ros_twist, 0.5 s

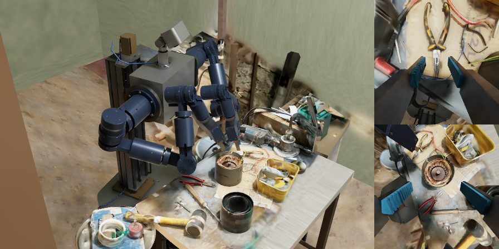R 395 -122 220, 23 36 -90, 83 -56 0, 81. L 412 106 58, 28 9 -96, 33 -94 1, 39. Base. Head 5 58. Camera 945 -1456 1295, -38 73 -56, 89 46 0

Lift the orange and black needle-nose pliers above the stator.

right_twist: {linear: {x: 0.000, y: 0.000, z: 0.000}, angular: {x: 0.00, y: 0.00, z: 0.00}}
right_gripper: {position: 0.080}
left_twist: {linear: {x: 0.004, y: -0.002, z: -0.042}, angular: {x: 0.00, y: 0.00, z: -0.01}}
left_gripper: {position: 0.037}
cmd_vel: {linear: {x: 0.000, y: 0.000}, angular: {z: 0.000}}
head: {pan: 0.00, tilt: 0.00}
